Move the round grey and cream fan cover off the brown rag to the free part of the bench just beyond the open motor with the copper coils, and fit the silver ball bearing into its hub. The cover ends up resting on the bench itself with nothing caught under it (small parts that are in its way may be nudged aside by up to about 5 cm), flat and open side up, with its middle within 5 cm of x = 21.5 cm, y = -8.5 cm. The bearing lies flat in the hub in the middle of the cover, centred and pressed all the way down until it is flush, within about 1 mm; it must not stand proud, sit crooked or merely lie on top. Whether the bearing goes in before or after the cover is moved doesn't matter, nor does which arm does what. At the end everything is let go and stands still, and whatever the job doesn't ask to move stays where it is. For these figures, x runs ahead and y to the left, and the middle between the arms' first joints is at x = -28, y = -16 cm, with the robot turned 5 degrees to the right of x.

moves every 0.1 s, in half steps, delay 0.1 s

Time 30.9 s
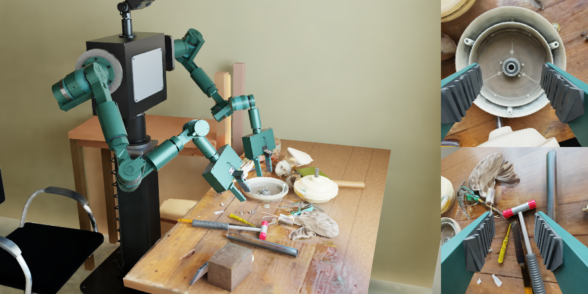C521 R524693629560580503461533414041e435654577 L548708711519597483433500426060e514654787

hold
hold
hold
hold
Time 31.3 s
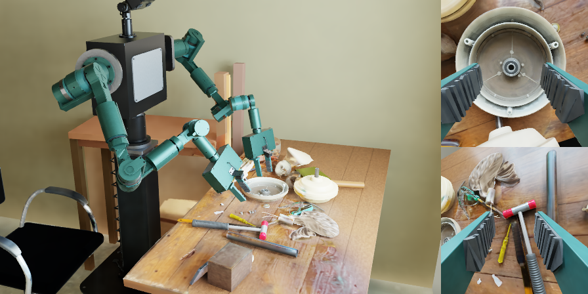C521 R524693629560580503461533414041e435654577 L548708711519597483433500426060e514654787

hold
hold
hold
hold
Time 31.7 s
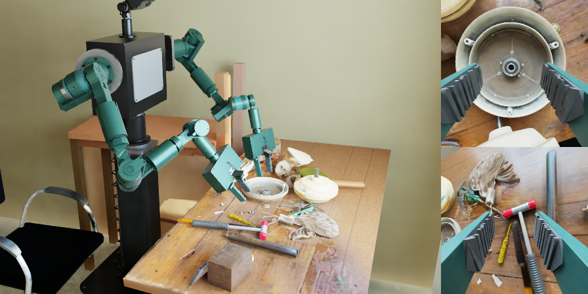C521 R524693629560580503461533414041e435654577 L548708711519597483433500426060e514654787

hold
hold
hold
hold
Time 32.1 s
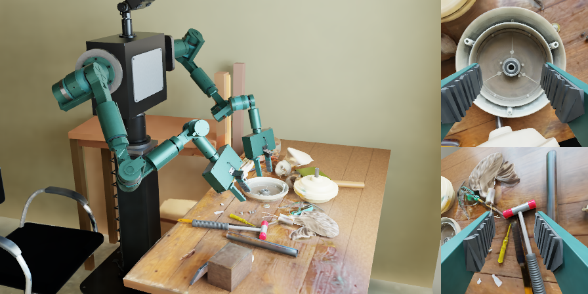C521 R524693629560580503461533414041e435654577 L548708711519597483433500426060e514654787

done
